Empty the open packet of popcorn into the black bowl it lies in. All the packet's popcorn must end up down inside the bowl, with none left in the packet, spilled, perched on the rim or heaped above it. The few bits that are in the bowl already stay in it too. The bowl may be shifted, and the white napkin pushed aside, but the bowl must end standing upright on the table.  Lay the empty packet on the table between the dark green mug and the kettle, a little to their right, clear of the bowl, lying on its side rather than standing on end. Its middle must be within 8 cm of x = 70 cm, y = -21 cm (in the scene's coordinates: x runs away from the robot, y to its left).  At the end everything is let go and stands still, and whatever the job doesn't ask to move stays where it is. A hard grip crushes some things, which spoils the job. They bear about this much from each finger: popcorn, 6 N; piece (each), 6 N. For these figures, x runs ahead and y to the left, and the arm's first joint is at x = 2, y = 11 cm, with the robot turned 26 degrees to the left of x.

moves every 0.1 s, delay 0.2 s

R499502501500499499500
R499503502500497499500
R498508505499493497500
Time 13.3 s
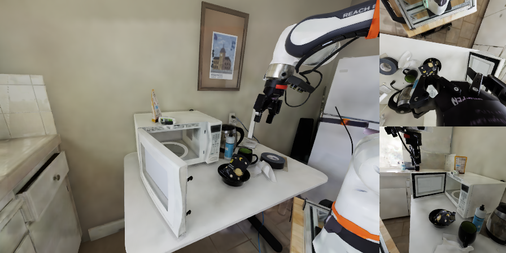C517 R576540391482598494418482446089e654473295

R496511508499489496500
R495517512499484494500
R494520518499480493500
R493521522498477492500
R491522525498476491500
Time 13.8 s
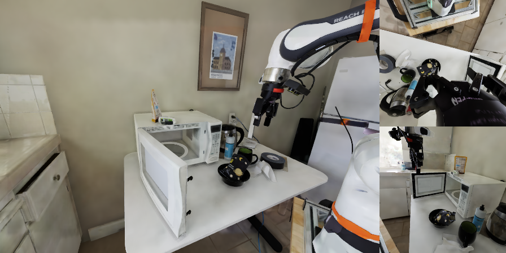C517 R575545392488599490425484436089e652470300

R491522526498475490500
R490523527498474489500
R490523527498474489500
R490523528498474490500
R491523528498474490500
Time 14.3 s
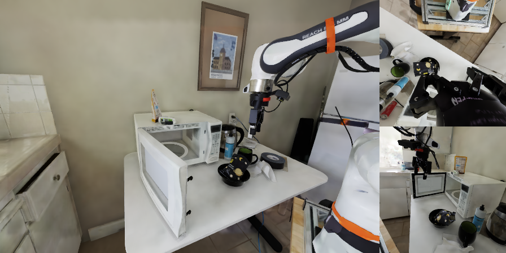C517 R573555397502599486446489417089e644464313

R491523529498474490500
R491523528498474490500
R490523528498474490500
R490523528498474490500
R490523529498474490500
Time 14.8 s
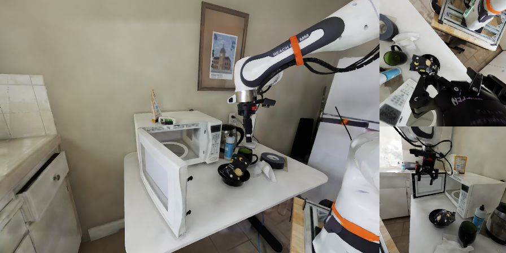C517 R570565403518597485473491404089e631460326

R490523529498474490500
R489523529498474490500
R489523528498474490500
R488523528498474490500
R488523528498474490500
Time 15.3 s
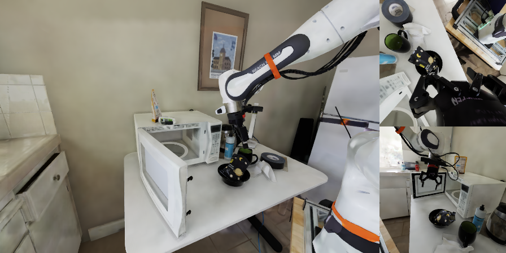C517 R568575410533594490503488401089e617460336

R488523527498474490500
R487523527498474490500
R487523527498474491500
R487524527498474491500
R487524527498474491500
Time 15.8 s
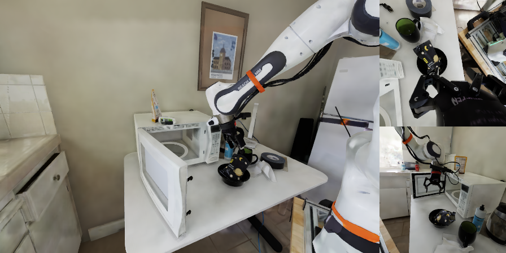C517 R565584417546589500532483407089e605462343

R488525527498475491500
R489525527498476491500
R493528528498479492500
R495528528499482494500
R497522524499487496500
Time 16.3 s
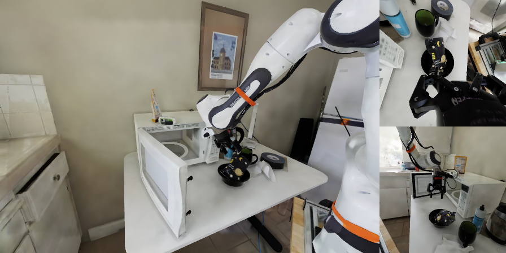C517 R563595424554584512556475421089e595466349

R500518523500492497500
R502514522500495499500
R503512521500497500500
R503510519
R503508517
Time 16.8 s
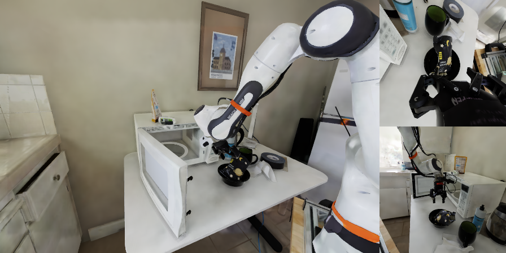C517 R564604429556582516562472427089e589470353

R502506516
R501506515
R501506515
R501506515501498500500
R500504514
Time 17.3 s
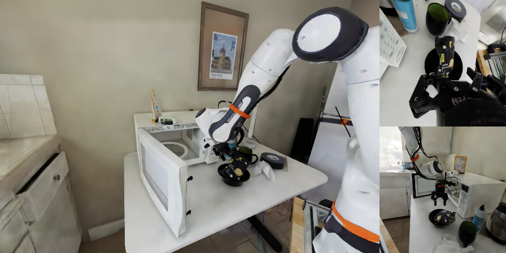C517 R565607431556582516563471427089e587472355

R499501512
R498499511
R498498510
R498498510
R498498510
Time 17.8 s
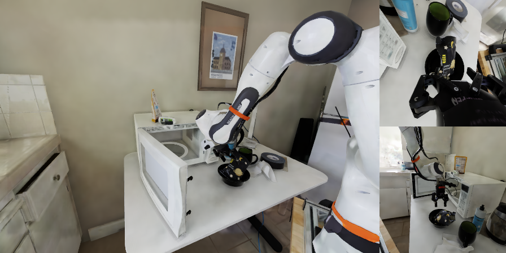C517 R566608432556581516563471428089e586472356

R499498508
R499499506
R500500503
hold
hold
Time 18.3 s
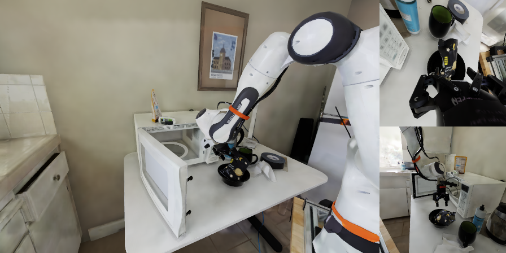C517 R565607435555582517564472428089e586473357

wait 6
R501503499
R504506500
R510515502
R516522503
R521528504
R523529503
R521526502
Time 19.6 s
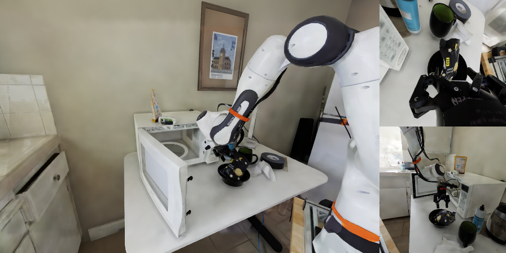C517 R568613437555582517565472429089e585475359

R515518500
R512514499502501500500
R510511499
R510510498
R511510498
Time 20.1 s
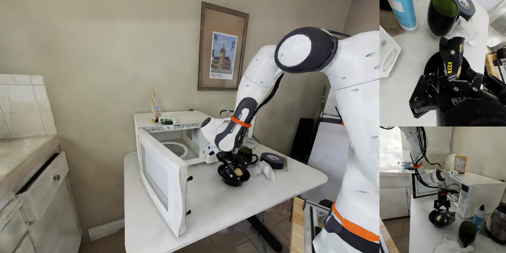C517 R572619438555581518565471430089e583477362

R511509498502502500500
R511509499502503500500
R510509499502503500500
R509508499
R507505498
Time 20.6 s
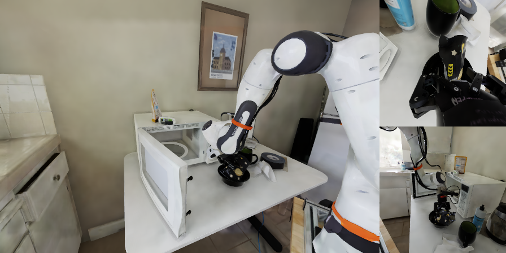C517 R575623438556581518565471429089e582479364

R506503498
R505501498
R504500498
R504500498
R505500498
R504500498
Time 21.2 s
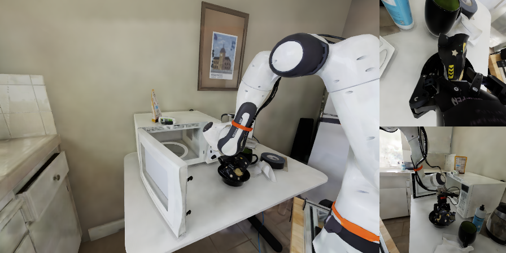C517 R576624438556581518564471429089e582479364

R503500498
R501499498
R500498498
R499498499
R499497499
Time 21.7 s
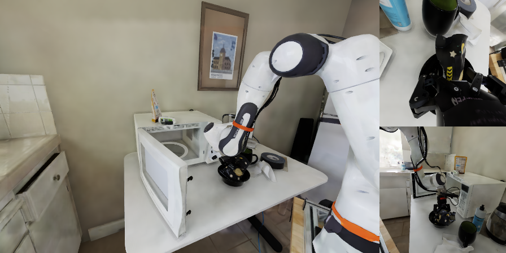C517 R577625438556581518563472428089e582479364

R499497499
R499497499
R500498499
R501498499
hold
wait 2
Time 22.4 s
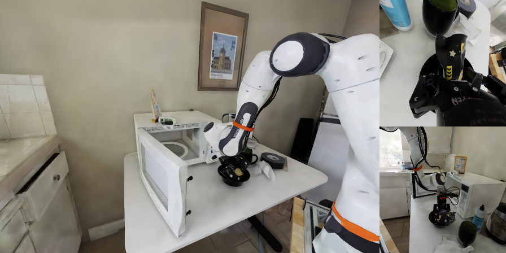C517 R576624438556581518563472428089e582479364

hold
hold
R500500500500499500460
R500500500500499500460
R500500500500500500460
R499500500500500500460
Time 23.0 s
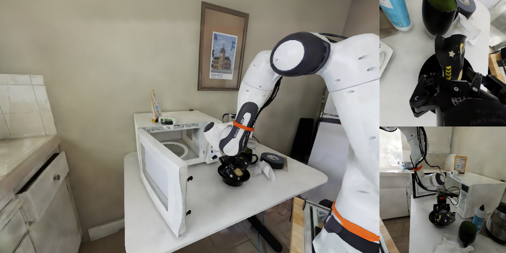C517 R577624438556581518564472428071e582479364

R499500500500500500460
R500502500499500500460
R500502500499500500460
R500502500499500500460
hold
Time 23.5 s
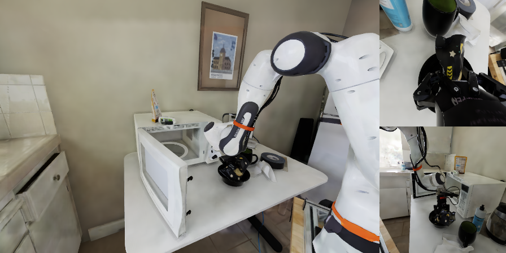C517 R577624438556581518564473428063e582479364

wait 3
R500499500
R500497500
R500490500
R499484499499502502490
R498475498497504505490
R497468496495506508490
R496464493492509512490
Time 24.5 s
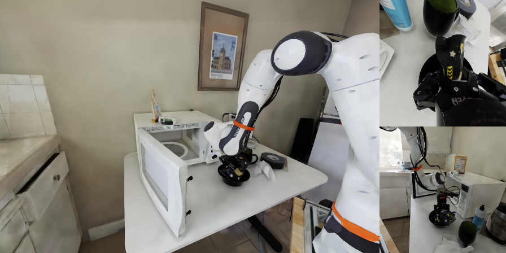C517 R576622438555582518564473428063e584477363

R494463490490511515490
R490466485489511517490
R486468481488510518490
R484475479489507515490
R485481479491504511490
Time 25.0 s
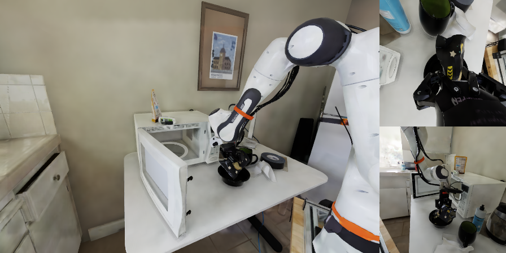C517 R572611436539592501559476423063e592472360

R487487482494502507490
R490491484495501505490
R491492486495501504490
R493492487495501504490
R493491488495501505490
